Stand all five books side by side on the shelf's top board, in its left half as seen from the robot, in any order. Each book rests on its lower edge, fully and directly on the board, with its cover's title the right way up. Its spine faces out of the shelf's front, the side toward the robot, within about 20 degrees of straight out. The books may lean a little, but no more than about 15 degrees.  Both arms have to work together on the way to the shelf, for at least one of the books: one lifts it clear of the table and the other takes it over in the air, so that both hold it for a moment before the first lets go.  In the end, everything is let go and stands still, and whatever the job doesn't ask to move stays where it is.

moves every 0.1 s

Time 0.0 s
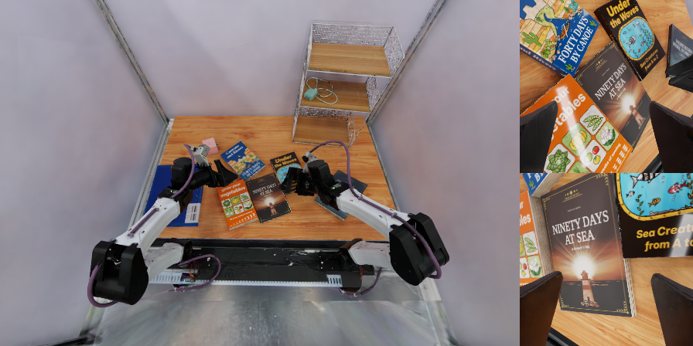C559 R529697347450566556584552514084 L467681355565538566572441464084

R490497510502497499460
R479494519504494497460
R470491530506491496460
R463483538509489496460
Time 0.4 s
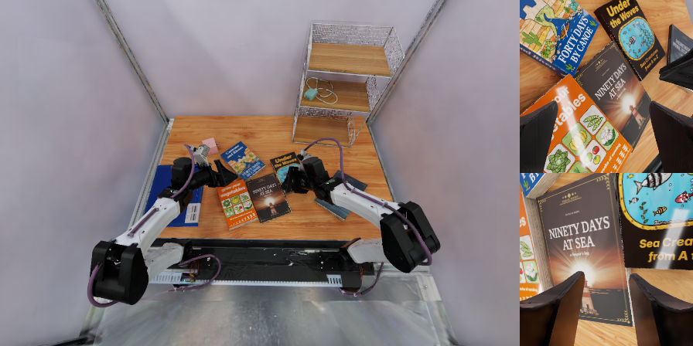C559 R525699351450569553585549516034 L467681355565538566572441464084

R463481541511488497460
R464483541511488497474
R466487541511488497500
R466489541511488497500
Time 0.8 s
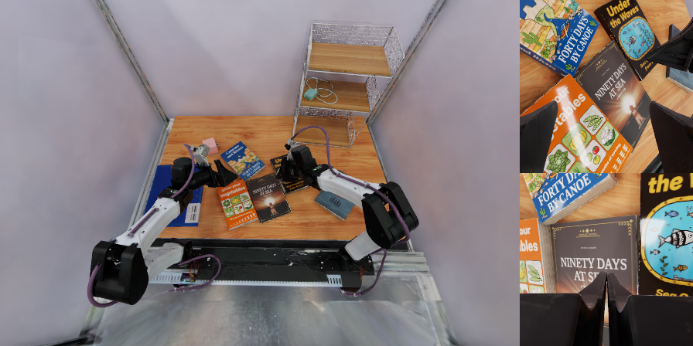C559 R516698363449568552586545526000 L467681355565538566572441464084

R466489541511488497500 L498503505498498499500
R466489542511488498500 L496506510495496497500
R466490542510487498500 L493512521490492494460
R466493541509487498500 L489513531486488491460
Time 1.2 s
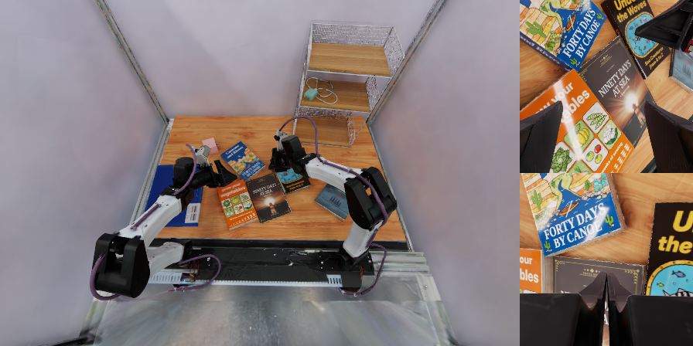C559 R509698374447567552585540535000 L467685356564542564572438468074

R468496540508488498500 L486510540485484488465
R470498538507488497500 L486502547487482487492
R472500537507489497500 L487497551489481486495
R473500538507489497500 L487498551489481486500
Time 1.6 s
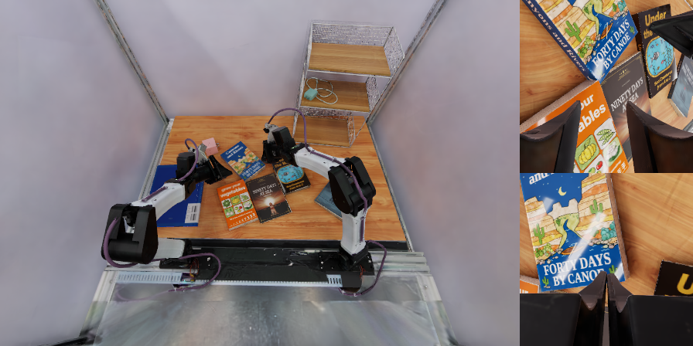C559 R500700388444565551582535545000 L462695366557552563569427497039

R475501539506489497500 L486500551488481486500
R476502539506490497500 L485502551487481486500
R478503539506490497500 L485502551487481486500
R480504536505490497500 L485502548487481487500
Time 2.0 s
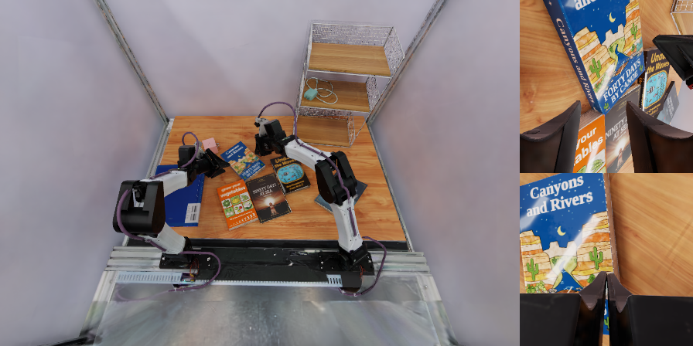C559 R492703400442565550579530553000 L459701378552557563559422522039

R486502526504492498500 L488498536491486490500
R490501523503493498500 L491497528493489492500
R494500520502494498500 L492496521495491493500
R492498523503495499500 L493496520495492494500
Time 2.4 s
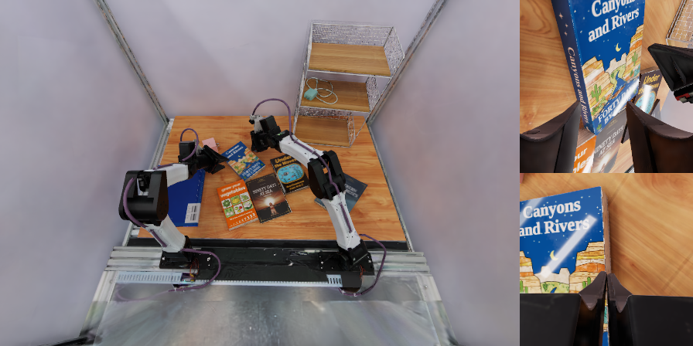C559 R488705407441565548577527558000 L457703384550559563551421534039

R493499520503495499500 L493497518496493495500
R497500512502496499500 L494495516497494497500
R497499510501496500500 L495493513499496498500
R498497510501497500500 L495492511500497498500
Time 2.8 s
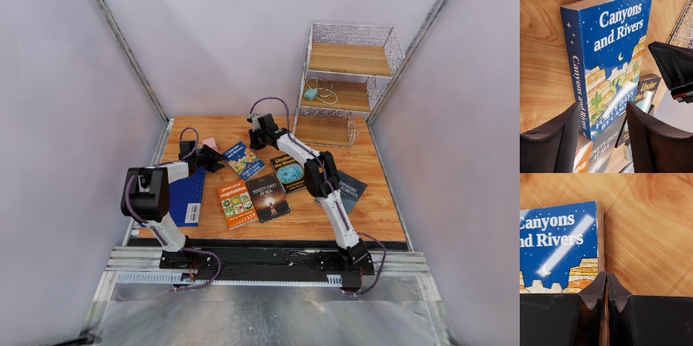C559 R487707411441565547576526560000 L456704386549561563547421539039

R496495513502497501500 L495492511501497498500
R497496513502497500500 L495493510
R497498511502497500500 L496493510
R498498510502497500500 L496493509
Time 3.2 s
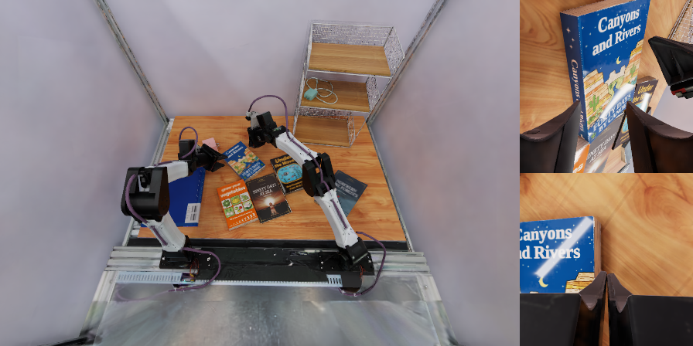C559 R485707414440565547575525561000 L456704387548561563546421540039

R500498507501497500500 L498494507
R500496505 L499497503
R501494504
R501494503
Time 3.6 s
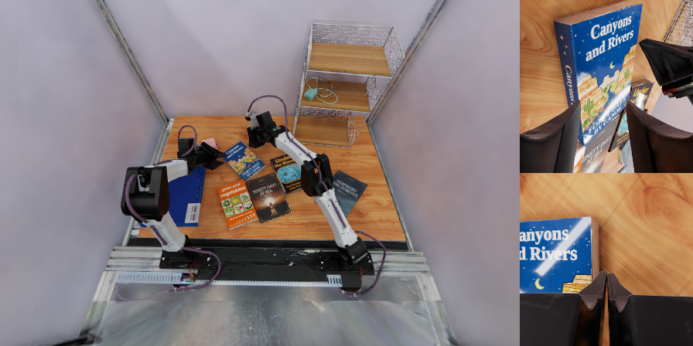C559 R485708414440566546575525561000 L455702389548559565545420540039

R500493504502498501500
R500492504503498502500
R500493505502499502500
R500495503
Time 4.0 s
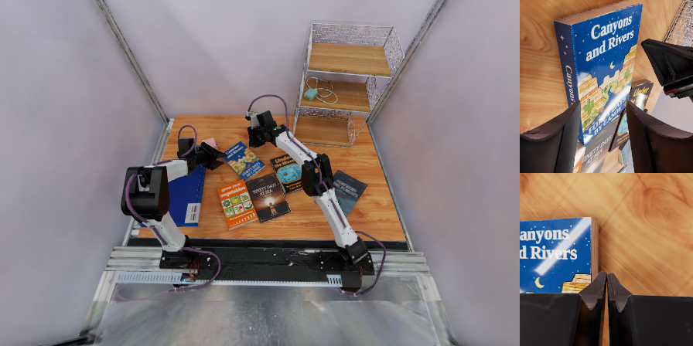C559 R485707415440565546574525562000 L455702389548559565545420540039

R499495503
R498496502
R497496502
R498497501
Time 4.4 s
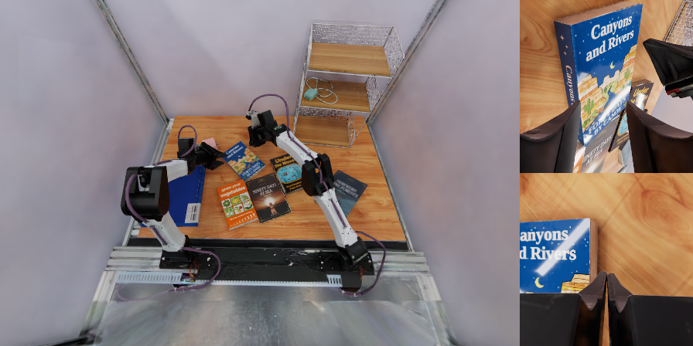C559 R486707415439565546574525563000 L455702389548559565545420540039

R498498501
hold
hold
hold
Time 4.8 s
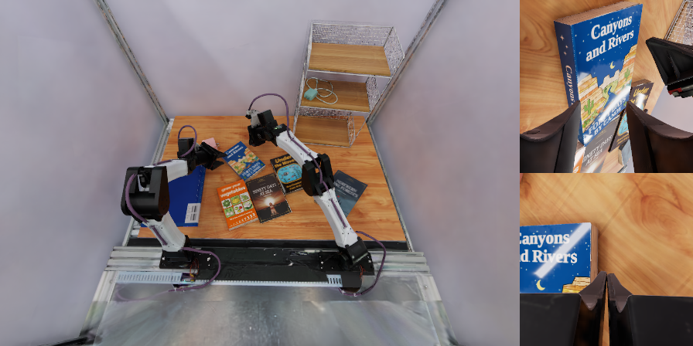C559 R485706416439564547574525563000 L455702389548559565545420540039

R500502499
R500502498
R500502498
R500502498
R500502499
R501502499
R501502499
R501502499
R501502499
R498512498 L501511502499501500500
R496522496 L501522505499502500500
R495528496 L501527507
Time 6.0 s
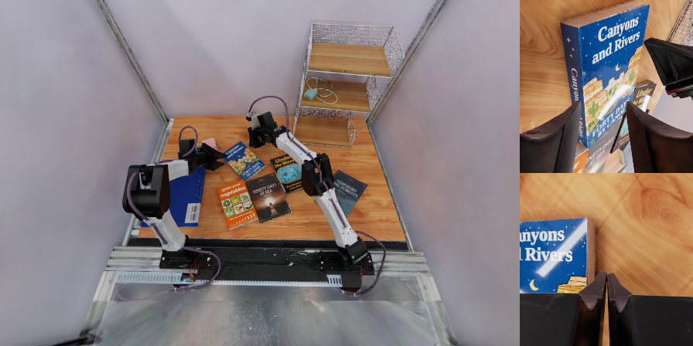C559 R486711415439565545574525562000 L455706389548561563545421542039

R494525497 L501526508501503500500
R491511501503501501500 L501514509504503501500
R490506502504501502500 L501505509505502501500
R491508498 L502502508505502501500
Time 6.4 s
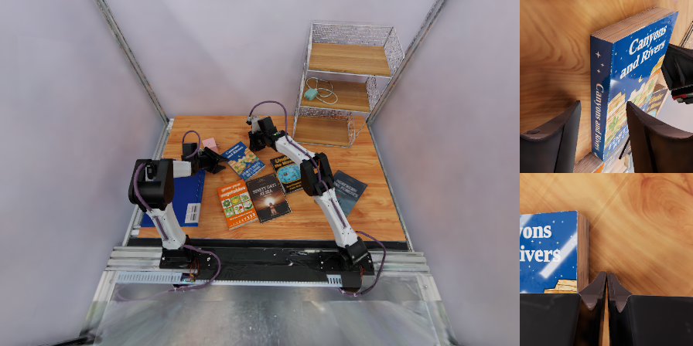C559 R485715416439563547574525563000 L455713390549562561545422543039

R492511496 L502502507505502501500
R494513493 L503503506504502501500
R494516491498500498500 L503505505503502501500
R493516488497500497500 L507502507503502501500
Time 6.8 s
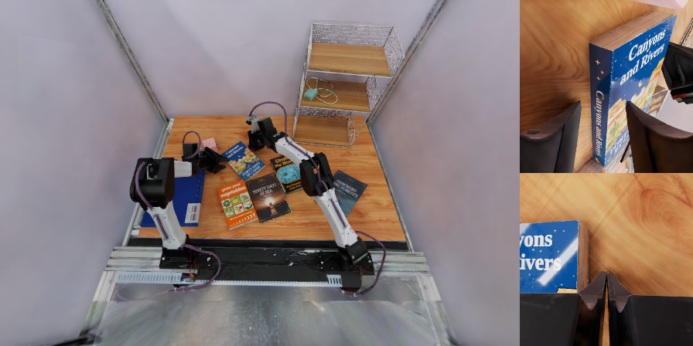C559 R484715417437561549573524564000 L455714391550560563544420541039

R492517486496500497500 L509503509502501502500
R491517483496500496500 L513502511
R489517481495500497500 L515501515
R488517478495500496500 L515497515501500501500
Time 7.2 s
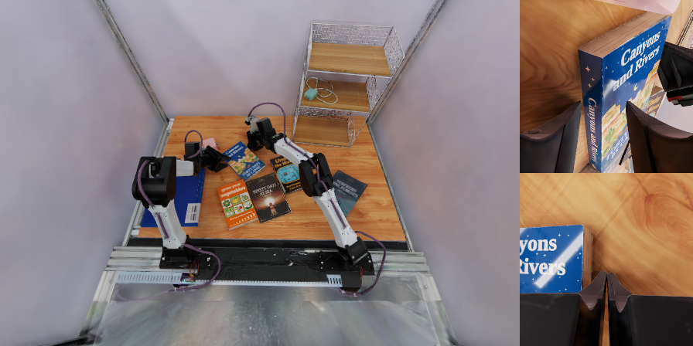C559 R482715417437559551573523564000 L458714393551559563545419539038

R488517476494500496500 L513494514502500500500
R487516474493500496500 L509484510505500495500
R485516471492500496500 L507474510509500491500
R483516469492499496500 L509464510512501487500
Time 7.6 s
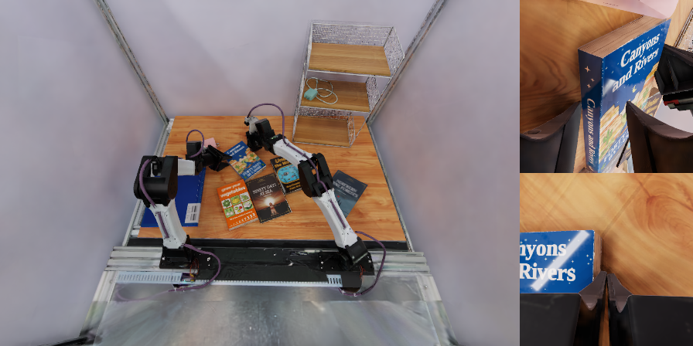C559 R482715417439559553575522563000 L459714394551558563543419540038

R480515467492499496500 L511454511516503482500
R480515466492498497500 L514451512518505482500
R479515466491497497500 L515448513519506483500
R479515466490496499500 L517450514519506486500
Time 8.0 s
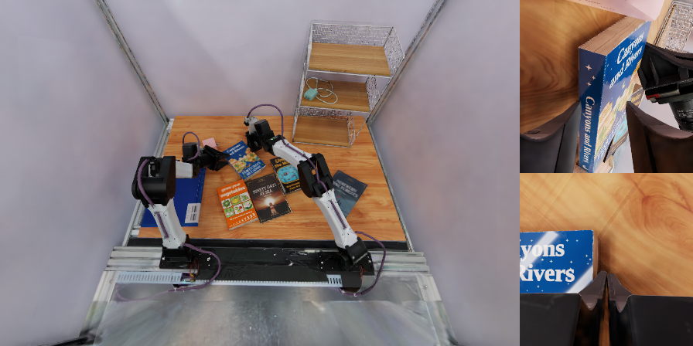C559 R482715417441559556577520560000 L458710395556549567532413537039

R479514465489495500500 L518454513518506488500
R478514464487494502500 L520454514518507487500
R478514464485493504500 L522452514519507486500
R477514463483492506500 L524450514520508485500
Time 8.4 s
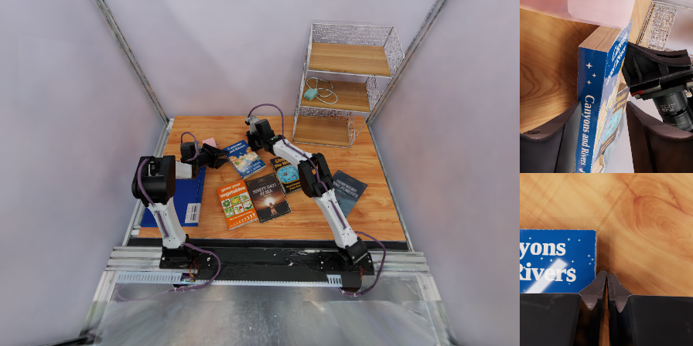C559 R484715418443559557579520558000 L458707397559541570525409532039

R476513462482492508500 L526448514520509485500
R474513461481490509500 L528449513518510487500
R472513461481490510500 L528453513516510489500
R471513461481489511500 L529456514513510492500
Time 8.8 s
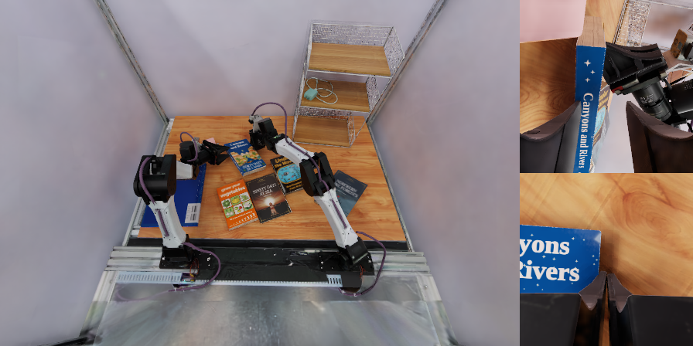C559 R486715419441559556579526556000 L460701400563529572517404524039

R470513461481489511500 L529458515512510494500
R469513462482488511500 L529461515510509496500
R468513462482488511500 L529467514508509497500
R469513464483488511500 L529475512506508498500
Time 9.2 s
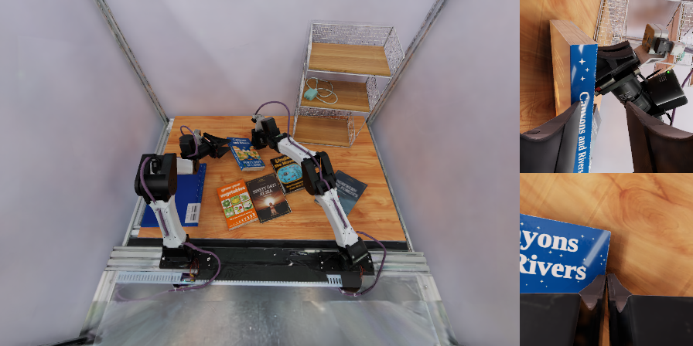C559 R487715419438558553577533554000 L463692404568521570515402516039

R470513465483488511500 L528483511503507499500
R471512466484488511500 L526490511500506499500
R473512468484488510500 L525496512498505500500
R475512470485488509500 L525499514497504500500
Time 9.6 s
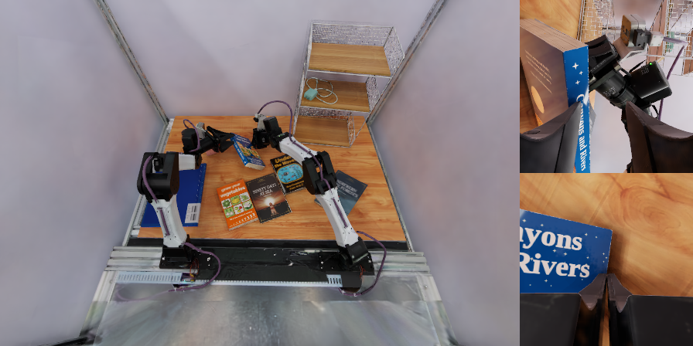C559 R487715419434557549574541553000 L468686407572517567513401510038

R478512472486488507500 L526501515496504500500
R480512474488489506500 L525504514495503501500
R482512475489490505500 L523506513494502501500
R482512476490491504500 L517510510494501502500
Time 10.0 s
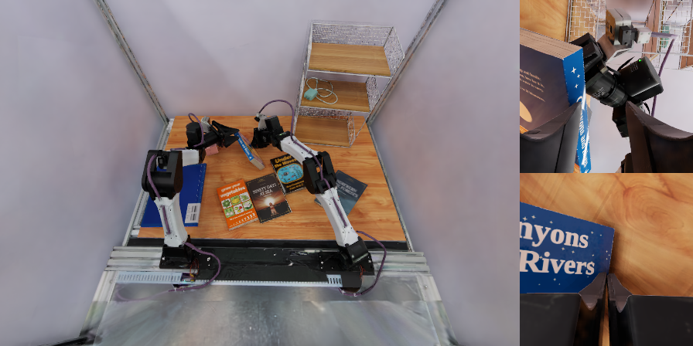C559 R487715419431556546572545553000 L474682411576515563512401508038

R482512476490491503500 L512513507494500502500
R483512476491492503500 L508514505494499502500
R483511477491492502500 L506515504494498502500
R488504477493492501500 L506515504494498502500
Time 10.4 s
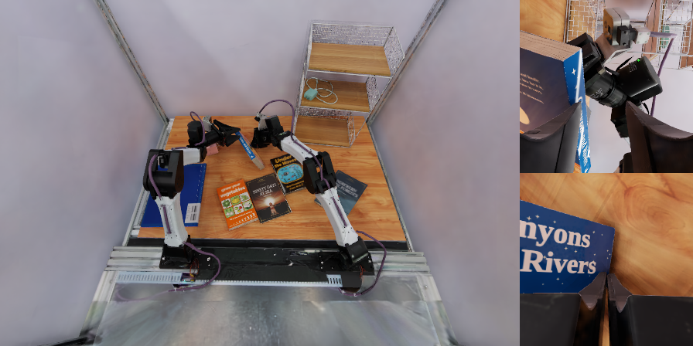C559 R487715419430556545571546554000 L475682412577515563512401508038

R493497478494493499500 L506514504494498502500
R502486479497493496500 L506514504494498502500
R510475480498493494500 L505514503495498502500
R517465477499494491500 L503515502495498502500
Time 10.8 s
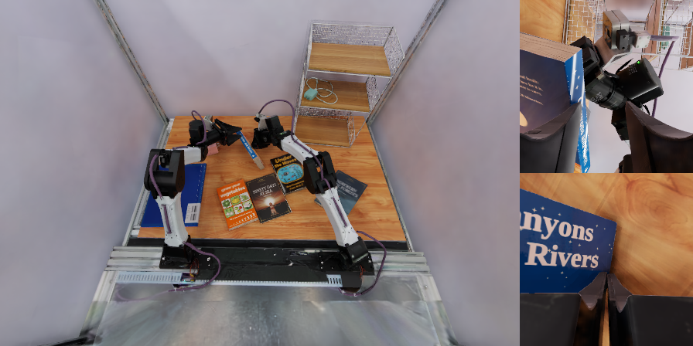C559 R487715418430557543571545555000 L476682412577515562513401509038

R521453477500496490500 L501515501495498502500
R522442479502497490500 L499515500495499502500
R521433482505499491500 L499515500495499502500
R522432483506500490500 L498515499495499502500
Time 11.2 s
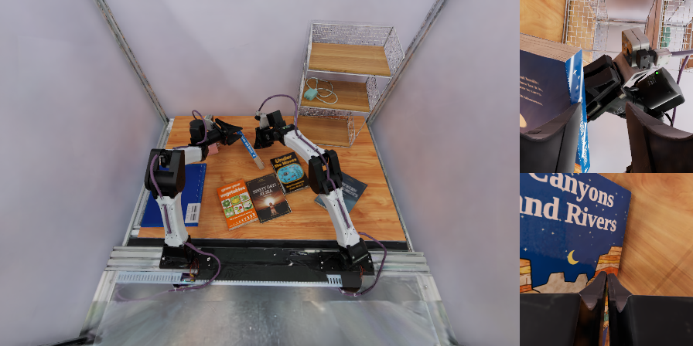C559 R492707410434565537572542556000 L477682413577516562513401509038

R524437481505502488500 L498515499495499502500
R525442480504502487540 L498516499496499502500
R525446478503502486540 L498515499496498502500
R525444478503502486540 L498515499496498502500
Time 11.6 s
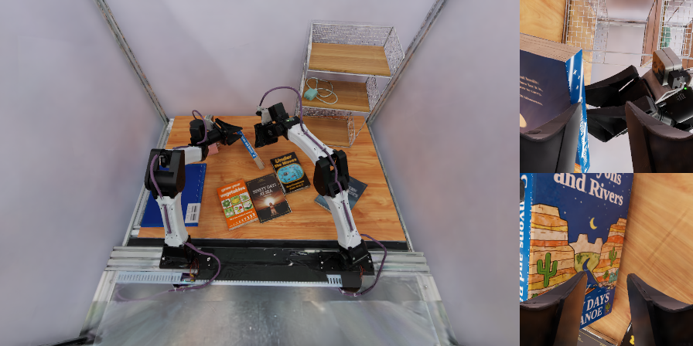C559 R498695404441572536576534555040 L477682413577516562513401509038

R525437480505503486527 L498515499496498502500
R523435479507503487523 L498515499496499502500
R521436477507502487513 L498515499496499502500
R510448473508502487500 L498515499496499502500
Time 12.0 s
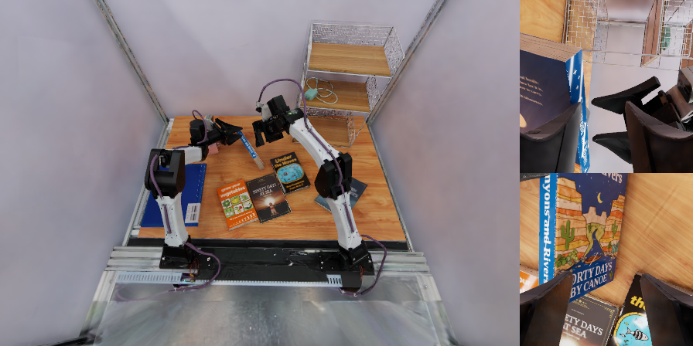C559 R501684398450578537580526555064 L477682413577516562513401509038

R500460472509501488500 L498515499496499502500
R499472477508501490500 L498515499496499502500
R497480480508502491500 L498515499496499502500
R499483487508503493500 L498516499496499502500
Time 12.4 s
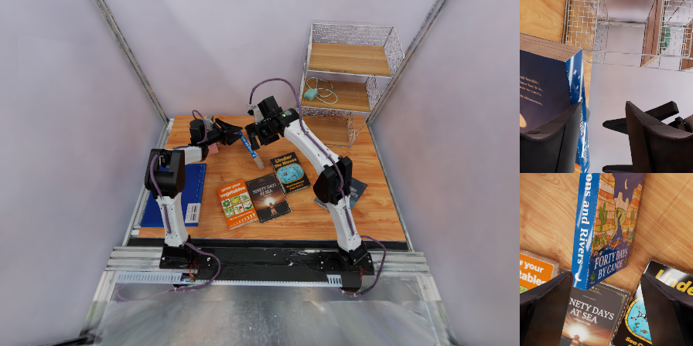C559 R497679390454580538579519558064 L477682413577516562513401509038

R502486491508504493500 L498515499496498502500
R500482494509504496500 L498515499496499502500
R498477497510504498500 L498516499496498502500
R500473500510504499500 L498515499496499502500
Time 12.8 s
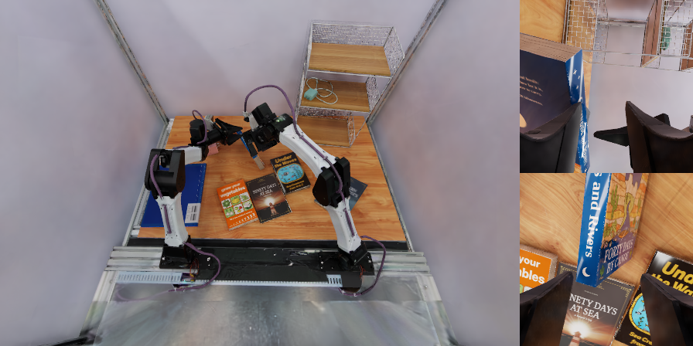C559 R495683385460584537580512558064 L477682413577516562513401509038

R500472502510504500500 L498516499496499502500
R500473502510504500500 L498515499496499502500
R500474500510504500500 L498515499496499502500
R499475498509504499500 L498515499496499502500
